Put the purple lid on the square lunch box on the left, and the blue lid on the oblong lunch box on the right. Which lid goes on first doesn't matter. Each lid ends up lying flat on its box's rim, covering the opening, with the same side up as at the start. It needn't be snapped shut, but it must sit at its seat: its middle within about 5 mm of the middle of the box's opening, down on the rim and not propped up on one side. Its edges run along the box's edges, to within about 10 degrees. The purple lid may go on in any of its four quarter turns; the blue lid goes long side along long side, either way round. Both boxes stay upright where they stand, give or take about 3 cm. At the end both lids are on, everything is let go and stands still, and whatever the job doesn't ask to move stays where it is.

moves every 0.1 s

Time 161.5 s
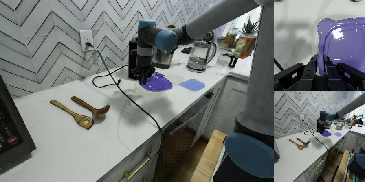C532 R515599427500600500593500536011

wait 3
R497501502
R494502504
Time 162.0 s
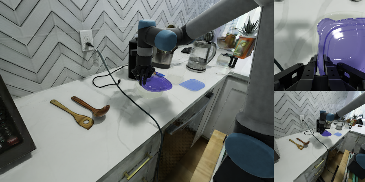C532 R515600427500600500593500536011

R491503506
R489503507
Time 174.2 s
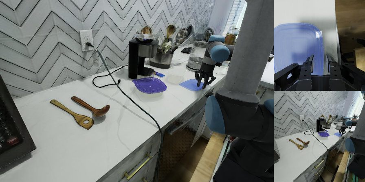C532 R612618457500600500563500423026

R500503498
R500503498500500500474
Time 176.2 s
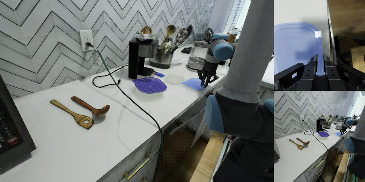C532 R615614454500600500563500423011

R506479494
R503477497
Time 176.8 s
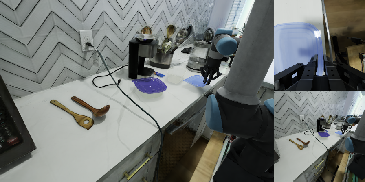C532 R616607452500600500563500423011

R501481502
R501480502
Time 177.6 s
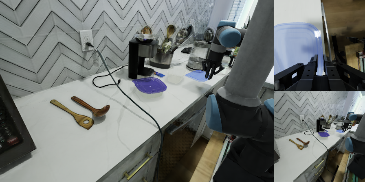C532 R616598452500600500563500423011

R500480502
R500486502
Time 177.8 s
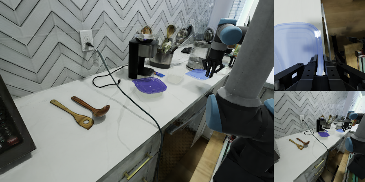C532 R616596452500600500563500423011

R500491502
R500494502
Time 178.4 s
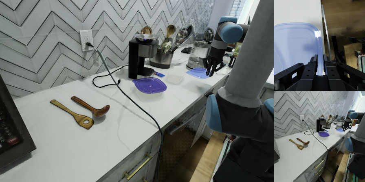C532 R616594452500600500563500423011

hold
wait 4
R482500515499495500490
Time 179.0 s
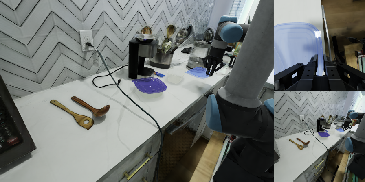C532 R616594453500600501564500423011

R437501546499483500490
R387505571499472500490
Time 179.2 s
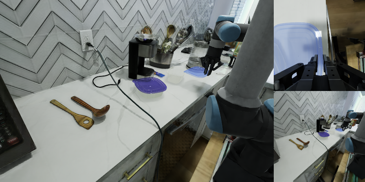C532 R611593457500600500567500426011

R395505564499474500490
R391508557500475500490
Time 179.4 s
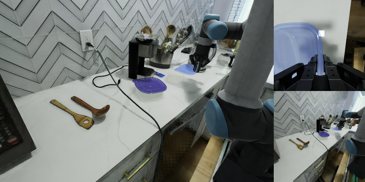C532 R597594466500600500576500435011

R422507536500483500490
R449506521500489500490
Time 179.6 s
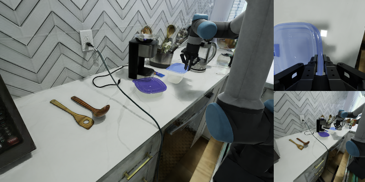C532 R586594471500600501581500441011

R471505510499494500490
R486504504
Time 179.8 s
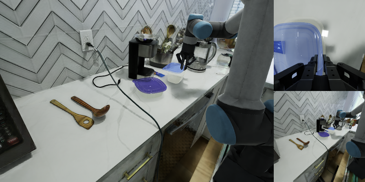C532 R582595473500600501583500444011

R494503501
R497502500
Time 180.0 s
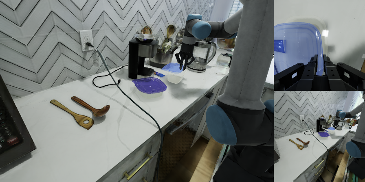C532 R581595473500600500583500444011

hold
hold
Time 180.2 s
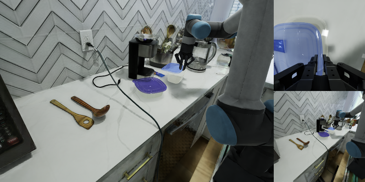C532 R581595473500600500583500445011

hold
hold
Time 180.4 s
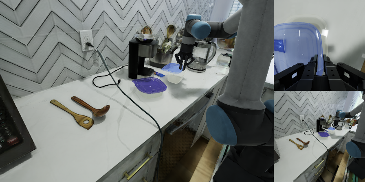C532 R581595473500600500583500445011

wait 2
R505501501
R508502503
R511503504
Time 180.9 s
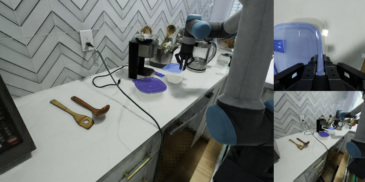C532 R581596473500600500583500444011

R512504504
R512504504
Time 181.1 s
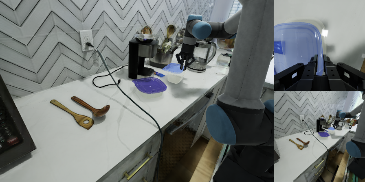C532 R583596474500600500583500444011

R511505504
R510505504
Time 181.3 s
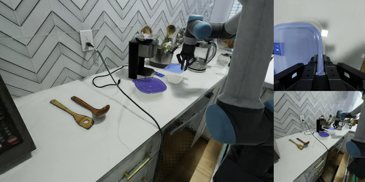C532 R584596474500600500583500444011

R509506503
R508506503
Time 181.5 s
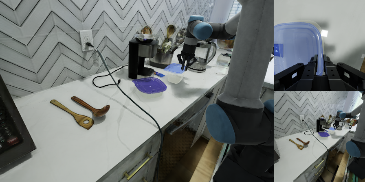C532 R585597475500600500583500444011

R507505503
R507505502
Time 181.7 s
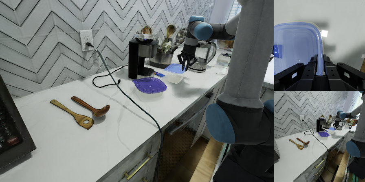C532 R586597475500600500583500444011

R506505502
R505505501
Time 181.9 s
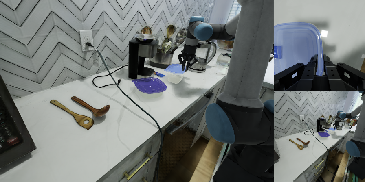C532 R587598475500600500583500444011

R504505501
R503505500
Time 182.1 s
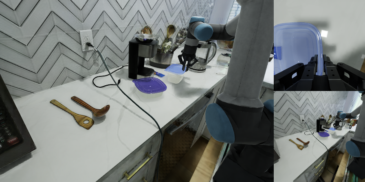C532 R587598476500600500583500444011

R502505500
R502506500
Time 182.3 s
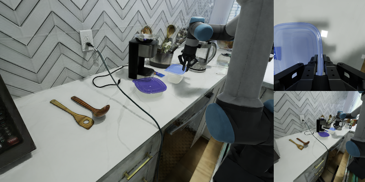C532 R587599476500600500583500444011

R502506500
R502505500
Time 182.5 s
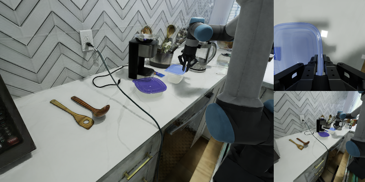C532 R587599476500600500583500444011

R502505500
R501505500
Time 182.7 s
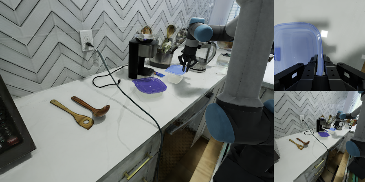C532 R587599476500600500583500444011

R501505499
R501505499
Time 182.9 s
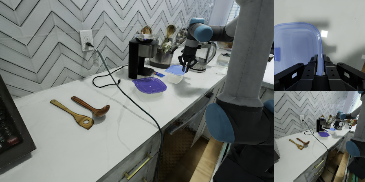C532 R587600476500600500583500444011

R501505499
R501506499
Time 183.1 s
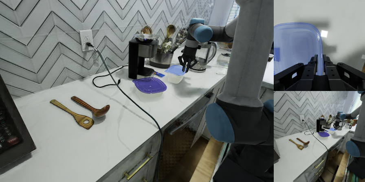C532 R588600476500600500583500444011

R501505499
R501504500
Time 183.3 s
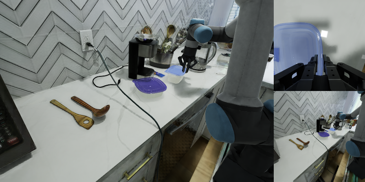C532 R588601476500600500583500444011

R501503500
R501502500
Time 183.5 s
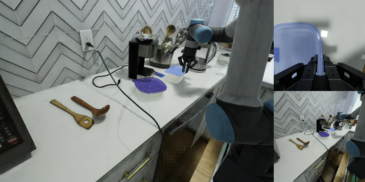C532 R588601476500600500583500444011

hold
R501501499500501500514
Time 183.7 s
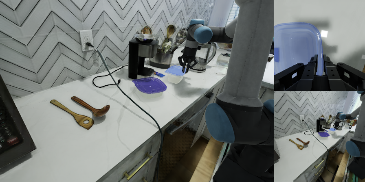C532 R588601476500600500583500444011

R500500499500501500510
R500497499500501500515
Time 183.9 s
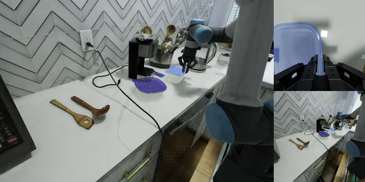C532 R588601476500600500583500444012

R500494500500500500515
R500487500500500500518
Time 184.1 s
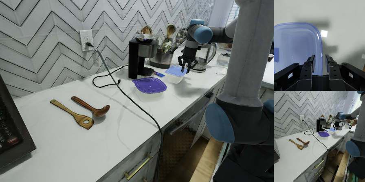C532 R588601476500600499583500444023

R500481500501500500507
R500479501501500500507
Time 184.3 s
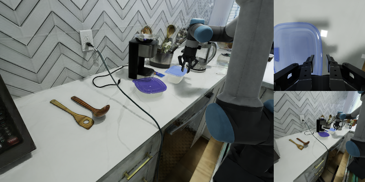C532 R588600475500600499583500444027

R500476501501500500512
R500475501501500500510
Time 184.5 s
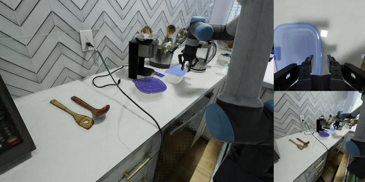C532 R588598475500600499583500444030

R500473501501500500508
R500476501501500500508
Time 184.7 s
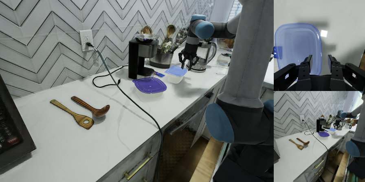C532 R588595475500600500583500444036

R500475501501500500511
R500474501500500500507
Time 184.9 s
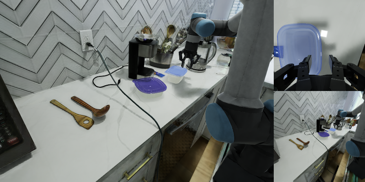C532 R588593475500600500583500444038

R500472501500500500507
R500471501500500500507
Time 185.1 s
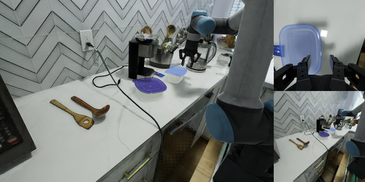C532 R588590475500600499583500444043

R500470501
R500476501
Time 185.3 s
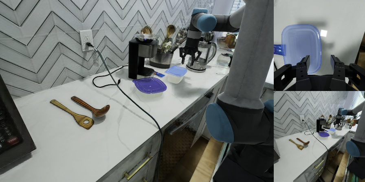C532 R588587475500600499583499444045

R500482501
R500488501
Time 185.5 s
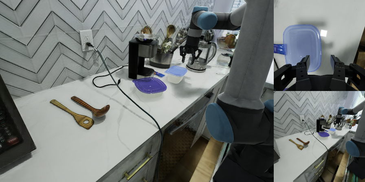C532 R588585475500600499583499444045

R499491501
R499494501
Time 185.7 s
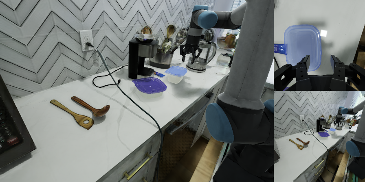C532 R588584475500600499583500444045

R499496501
hold
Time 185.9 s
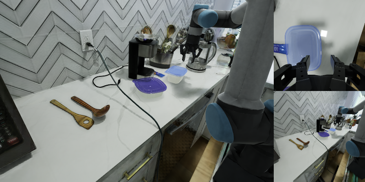C532 R588583476500600500583500444045

hold
hold
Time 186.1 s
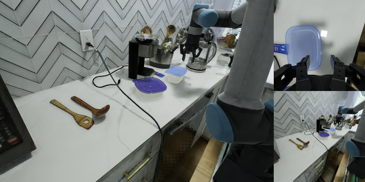C532 R588583476500600500583500444045

R500502500
R500502500
R500502500
R500502500
R500502500
R500502499
R500502499
R500502499
R500502499
hold
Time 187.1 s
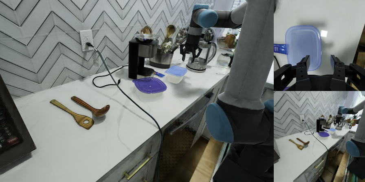C532 R588583476500600500583500444045

hold
hold
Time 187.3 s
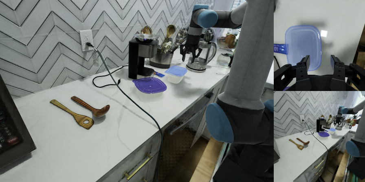C532 R588583476500600500583500444045

hold
hold
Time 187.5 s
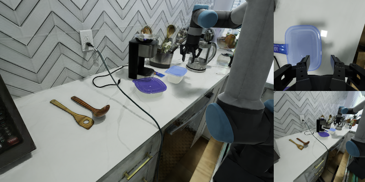C532 R588583476500600500583500444045

hold
hold
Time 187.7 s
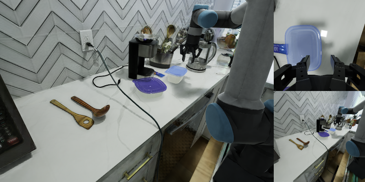C532 R588583476500600500583500444045

hold
hold
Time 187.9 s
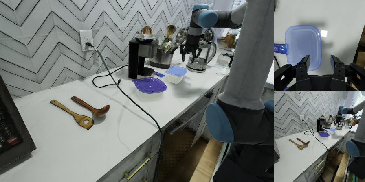C532 R588583476500600500583500444045

done
